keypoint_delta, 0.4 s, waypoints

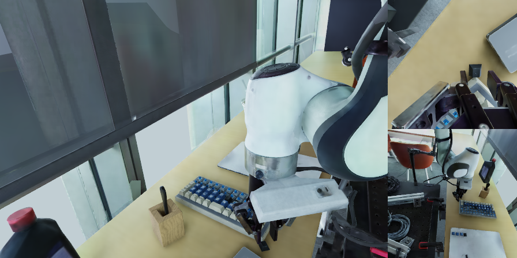R 113 416 356, -1 100 0, -99 -1 -15, 32. Camera 450, -4 41 91, 100 9 0

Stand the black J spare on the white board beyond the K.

R498514499506501501497501501
